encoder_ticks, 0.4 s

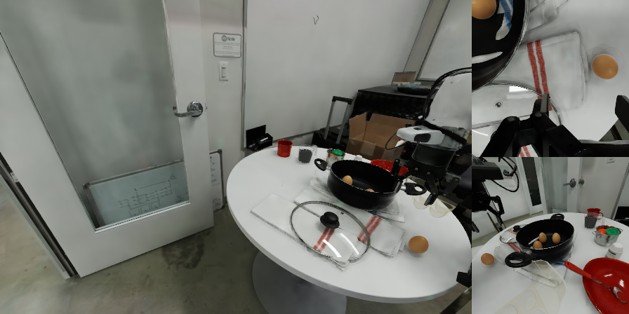R joints -61 24 52 -152 -41 160 -56, 390 33 158, -4 9 -100, -99 10 5, 66. Camera 338 711 516, 72 -52 -46, -58 -81 1
1359,2324,2640,316,1580,3864,1412,66

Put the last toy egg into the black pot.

1530,2263,2469,227,1339,3971,1616,66
